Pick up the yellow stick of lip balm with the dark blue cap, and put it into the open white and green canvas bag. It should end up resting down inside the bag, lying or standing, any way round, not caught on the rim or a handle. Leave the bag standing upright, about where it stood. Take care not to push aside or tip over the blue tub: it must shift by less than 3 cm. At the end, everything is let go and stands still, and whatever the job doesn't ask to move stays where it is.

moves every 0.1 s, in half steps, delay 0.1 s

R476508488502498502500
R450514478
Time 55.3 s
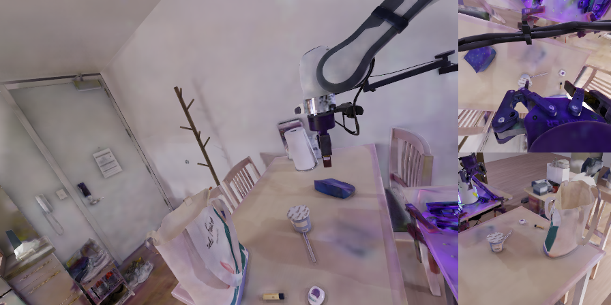C514 R558577395486599497464492407088e652476322

R426524467503496505500
R410532461503496507500
R406538460503496507500
R431532472
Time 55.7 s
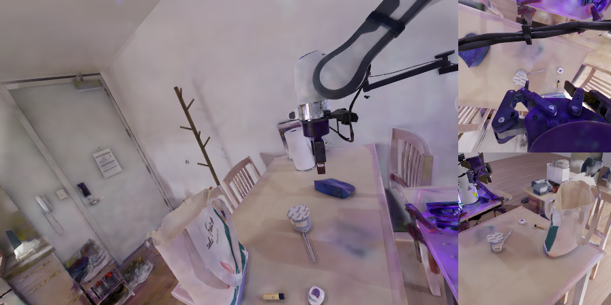C514 R547580390483599498468492406088e648474325

R432534472503500505490
R428534473503500507490
R417536469504498509492
R432530472503498507500
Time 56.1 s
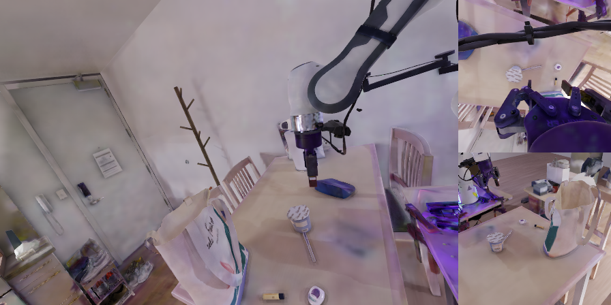C514 R539584387481598498470493405078e642472329

R432536472503498507492
R428538473503498507492
R418542471504498509493
R434534477503498507500
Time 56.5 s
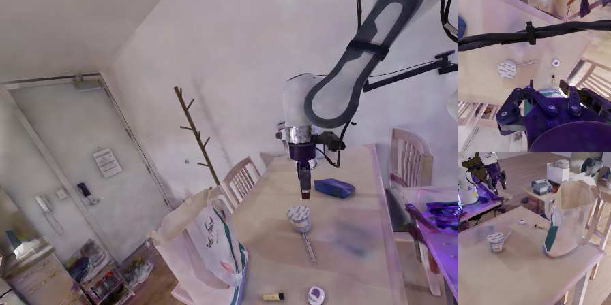C514 R528590382477597499473493404070e634470334

R430540476503498507492
R425542477505498507492
R416546473504498509495
R431538478503498507500
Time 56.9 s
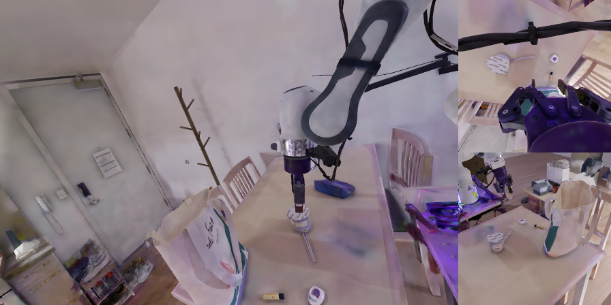C514 R519596378474597501475494403062e624469337

R429544478503496507493
R426548481505496507493
R419554477506494510495
R434544483505494507500
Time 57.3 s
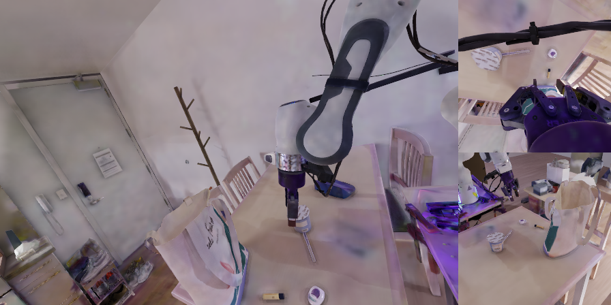C514 R511602373471596501476494403054e613470339

R432550483507494506494
R430554484506492508494
R422562480506492508500
R438550484506492508500
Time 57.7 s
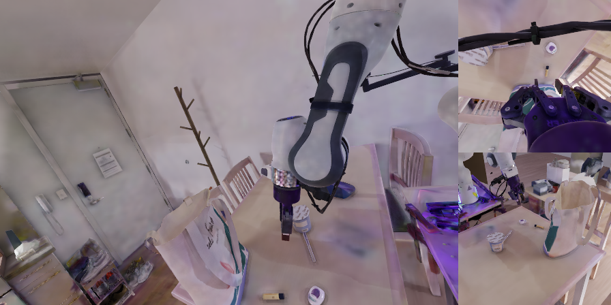C514 R504609370468595502478495403048e602472340

R438558486507494506500
R435562487506494508500
R429570486506494508500
R442556493507494506500
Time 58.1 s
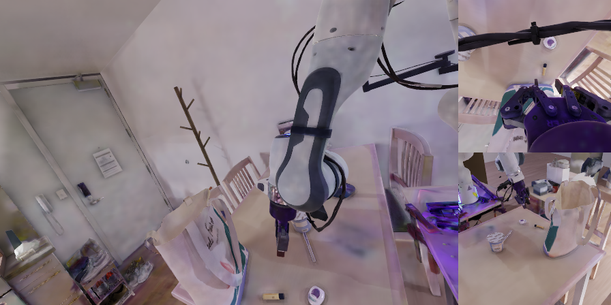C514 R495618366465593503481496402048e587477340

R444564495507494506500
R446570496506494508500
R444574493506494508500
R453564498505496507500
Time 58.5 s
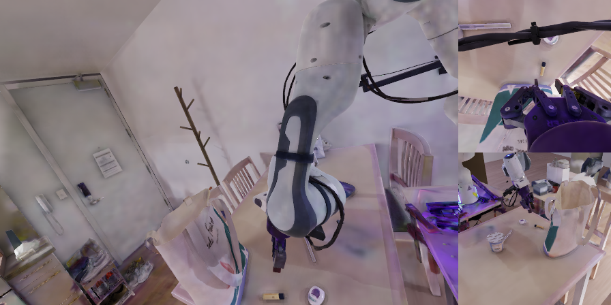C514 R489627363462593505484499401048e576483344

R461562501503498505500
R467554503503498505500
R470546504503498505500
R475540502503496505500
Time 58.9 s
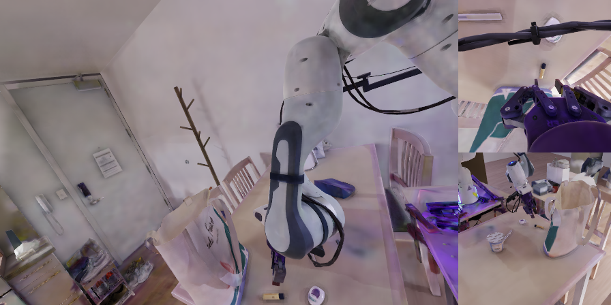C514 R486635362462592505484499401048e569490351

R477532503503496505500
R481526504503496505500
R483520504503498505500
R483518504
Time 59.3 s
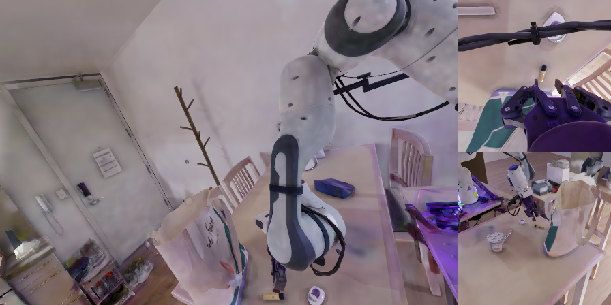C514 R484641362461592505485499401048e565495355

R483516502
R483516502
R485510503
R487506503
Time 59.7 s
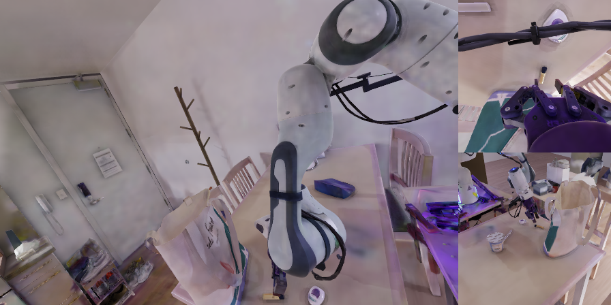C514 R483643362461592506485500401048e563498356

R489500504
R491496504
R491496504
R491496504
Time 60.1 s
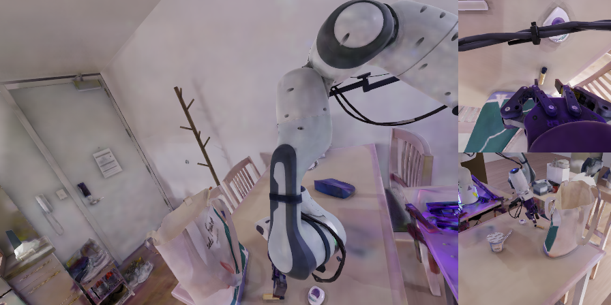C514 R482644362460592506485500401048e562499357

R493496505
R495498503
hold
hold
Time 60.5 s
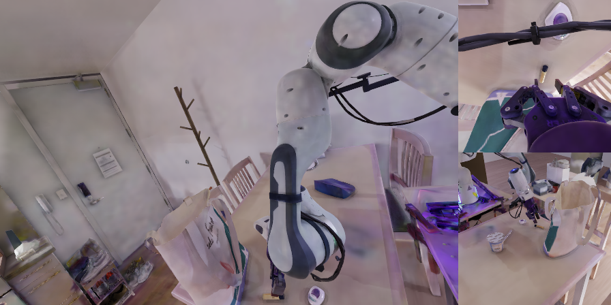C514 R482644362459591506485500401048e562499358

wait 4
R502518500500506500500
R502532500500512500500
R502542498500516500500
R500536498498514500500
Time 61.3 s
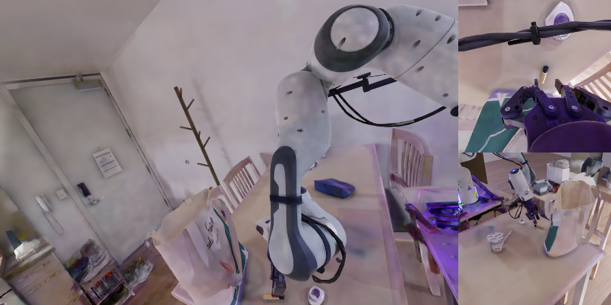C514 R482645363459591507484501401048e561501358

R499534496498512500492
R497526497500512502492
R497522497500510502495
R497522495500510502500e482516488
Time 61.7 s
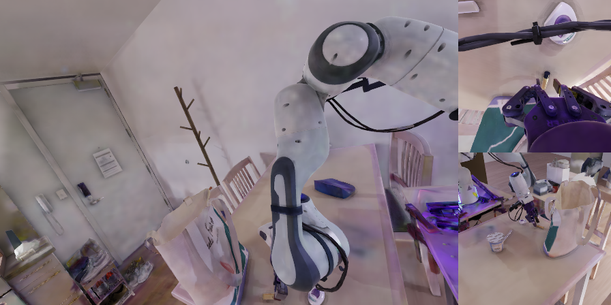C514 R482650363460591509479500402040e559505360

R497522495498508500500e483514484
R498522498500508500500
R500518502500508500500
R498512502
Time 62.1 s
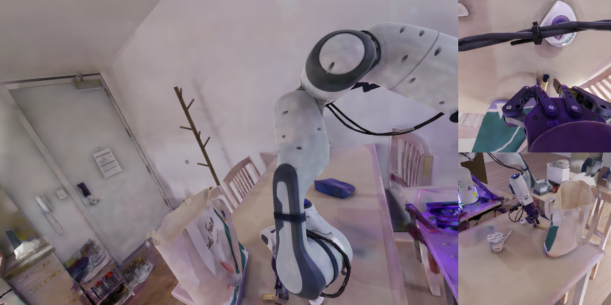C514 R482653362459591509477499403040e557508360

R499508504
R499504504
R499502504
R499502504
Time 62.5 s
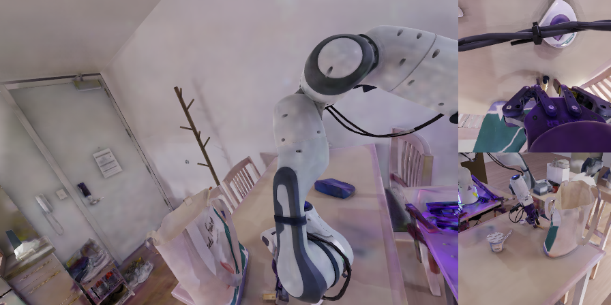C514 R482654362459591509475499403040e556509360

hold
hold
hold
hold
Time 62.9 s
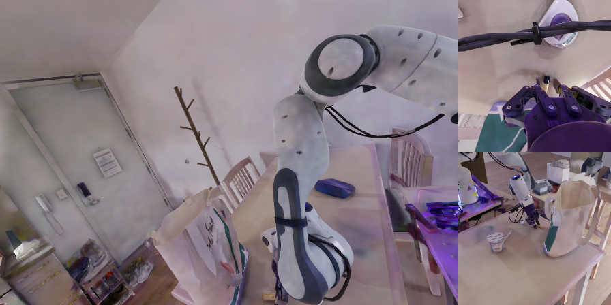C514 R482655362459591510474500403040e556509359

hold
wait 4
R502500498
R502502498
R502502498500498500460
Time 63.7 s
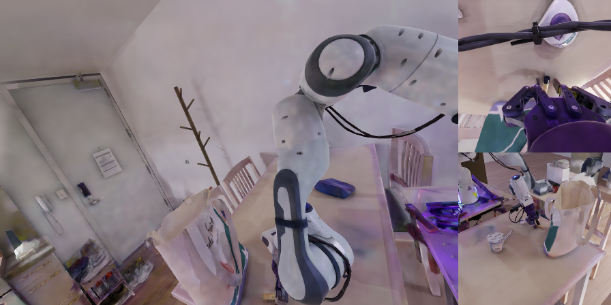C514 R482655362460591511474500403040e555509359

R502502498500498500460
R502504498500500498464
R504504501500500498474
R504504501500500498483
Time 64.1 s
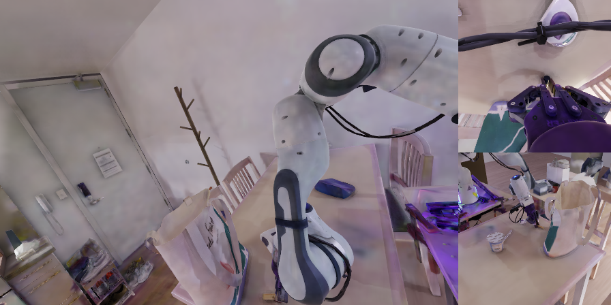C514 R481655362459591511475500403016e555509358

R504504499500500498485
R502504498500500498485
R504504499500500498485
R504504499
R504504499
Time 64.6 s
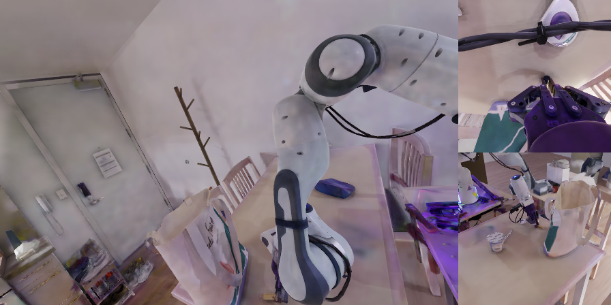C514 R481655362459591511475500403016e556508358

R504504499
R504504499
R504504499
R504504499
R504504499
R504504499
R504504499
R504504499
R504504499
R504504499
R519480496
R534456493
R556414488503494497490
R571372483505486495490
R577338478508478494490
R564364480506480493490
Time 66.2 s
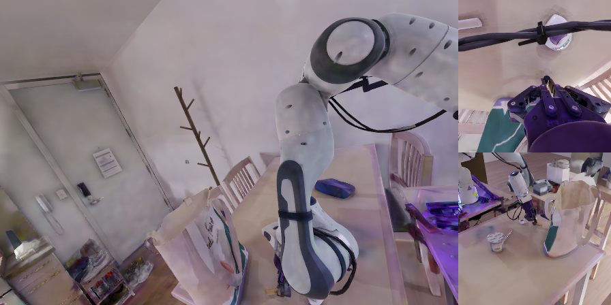C514 R487645362460591512477503403016e561500353

R566356480506478491490e627364392
R562376489509478490490
R554386490506480491490
R540396485505482495490
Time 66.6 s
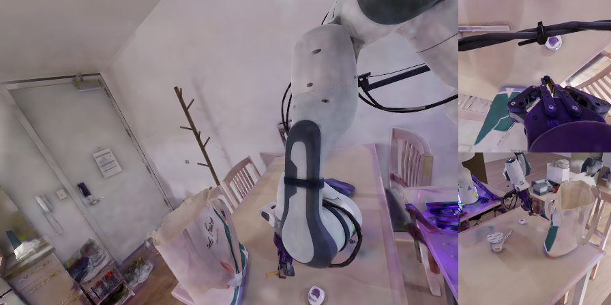C514 R492630362463592513485508401016e573486342

R534410479503484497490
R535430479499486496490
R537410482502482492490
R538384484503476488490
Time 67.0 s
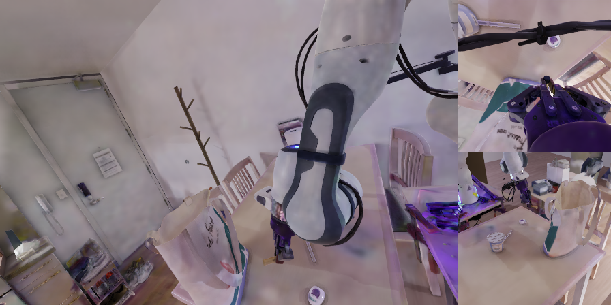C514 R494617361463592513493512401016e585478329

R532352487505470487490e662454436
R528320486508462483490e674466404
R520332482505464487490e658472411
R506334483508466492490e645474422
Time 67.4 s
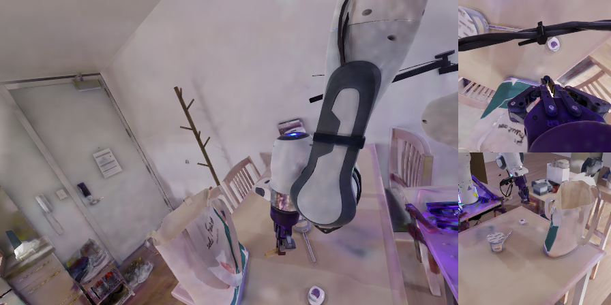C514 R498612362468594513497513401016e593475324

R491338484509468498490e634478434
R486350482506472501490e621480447
R474322486508466500490e621488437
R476344488506470499490e600492447
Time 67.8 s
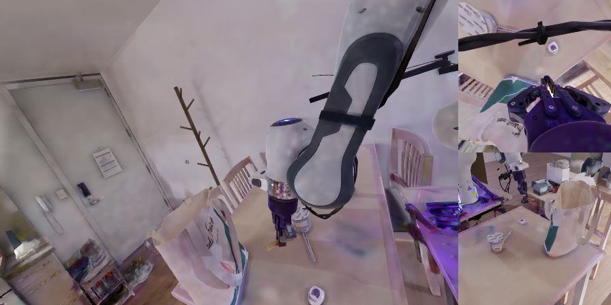C514 R499603362471595512504514401016e601473318

R470326497509464496490e590500438
R459320507513462495490
R453326518516460491490
R440340527517460488490
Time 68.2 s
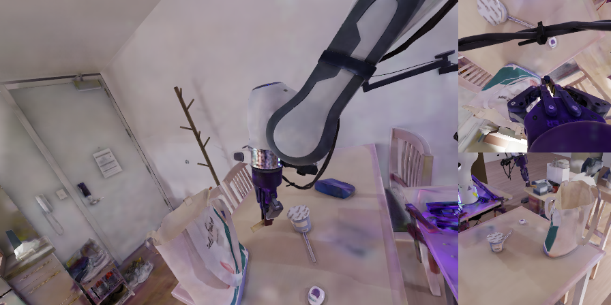C514 R494578361471595510521517404016e612472312

R429350533515460487490
R408366543513460487490
R394378550511460486490
R386408550507462487490
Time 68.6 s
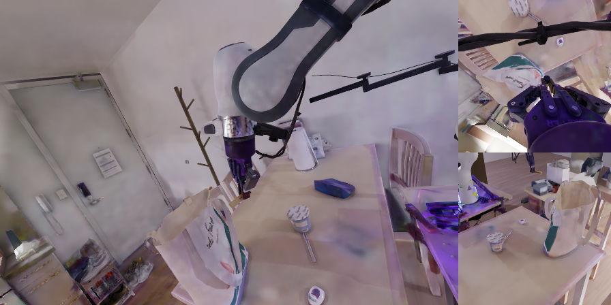C514 R485557365475596515539524411016e611472315

R383430543500466490490
R384444539496470491490
R405456528493480496490
R402462525492482498490
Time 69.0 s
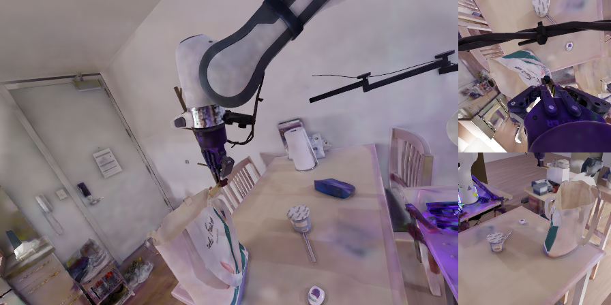C514 R472549372480597516553525419016e602472334

R399468528492482498490e431554696
R391468529495480497490e416572682
R406474518492484498490
R403484521490484498490
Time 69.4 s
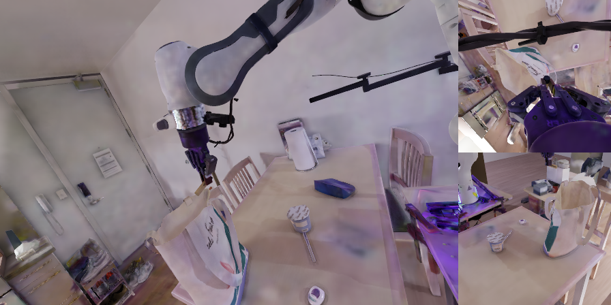C514 R463547376481597516561525424016e595476352

R401494529494484499490
R394496535497484497490
R412494527498486498490
R413502531498484498490e405592548
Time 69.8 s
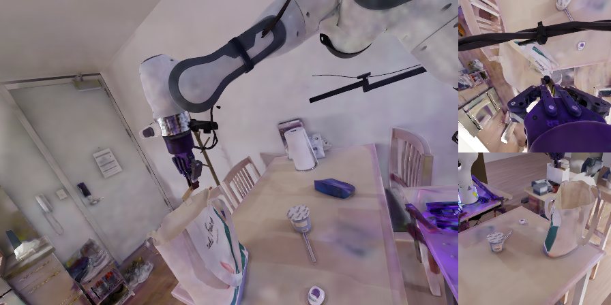C514 R451549379483598514566522428016e583485365

R412506537498482498490e403600537
R408510543498482498490
R420506537496486499490
R430510535496488501490
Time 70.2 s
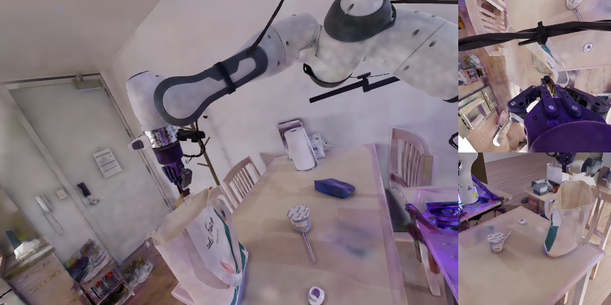C514 R441553382485598514572520434016e571497369

R441508534498490502490e434580501
R451502534500490502490e443572499
R458496530498492502490
R463494526495492503490
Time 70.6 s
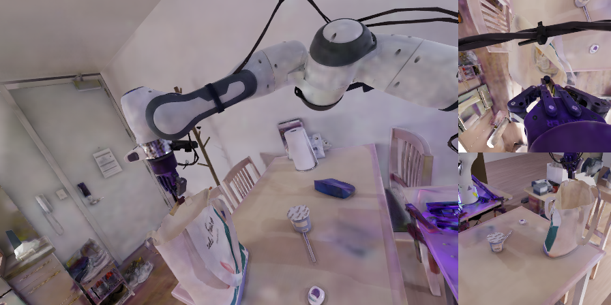C514 R433559385487598514576519438016e562508369

R469488526495494503490
R471486518497494503490
R473486512495494503490
R473488508495494503490
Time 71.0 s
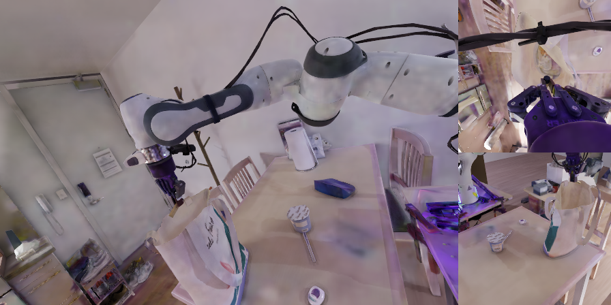C514 R430561388487598515577519440016e557515370

R475492509493494503490
R479490510493496503490
R486484509493498503490
R490478508493498503490
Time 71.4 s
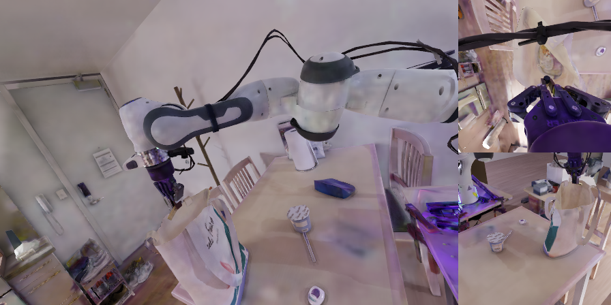C514 R428564388486598514578519441016e554521370

R492472506
R494470507
R494468507
R495472503
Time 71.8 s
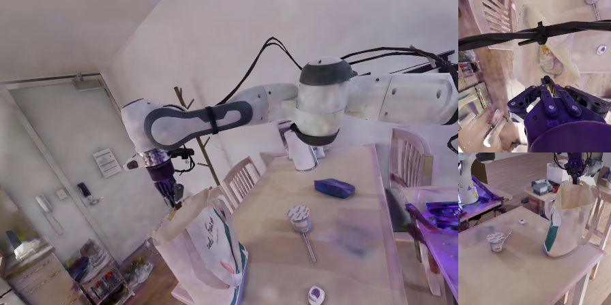C514 R428563389486598513578519440016e554523370

R494482499
R494494492
R494502488
R495504487
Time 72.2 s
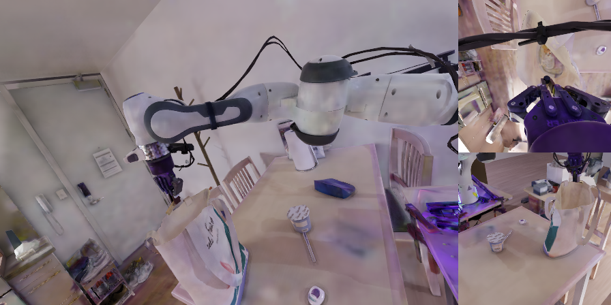C514 R428560391484598512578520440016e554523370

R495504485
R495500487
R494498488
R496496489e503490497
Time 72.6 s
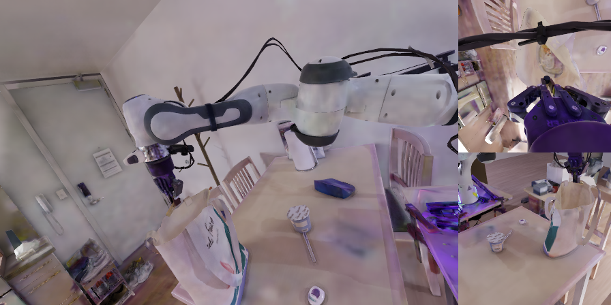C514 R428561390485598512578519441016e553523370

R498498491e503490497
R497498493e503490497
R499498496e503490497
Re502490498
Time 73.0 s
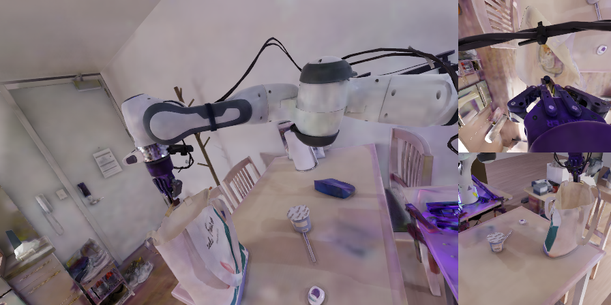C514 R427560389484598512578520441016e553523370

Re504490499
Re504490499
Re504490499
Re504490501
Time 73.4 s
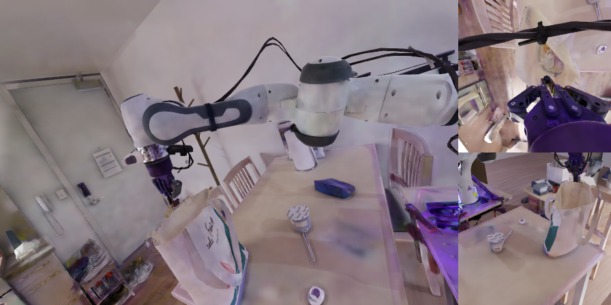C514 R427560388484598511578519441016e553523369

R501498504e504490501
R501498506e506490501
R503498507e506490501
R502498509e506490501
